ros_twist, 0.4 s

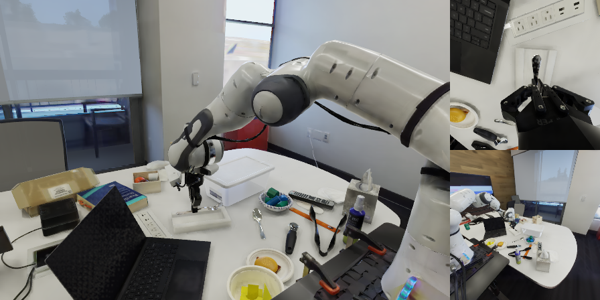R 710 103 64, 1 1 -100, 95 -32 0, 11. Camera -93 583 650, 74 -57 -34, -60 -80 4

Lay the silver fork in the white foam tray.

twist: {linear: {x: -0.003, y: -0.002, z: -0.053}, angular: {x: 0.00, y: 0.00, z: 0.00}}
gripper: {position: 0.000}
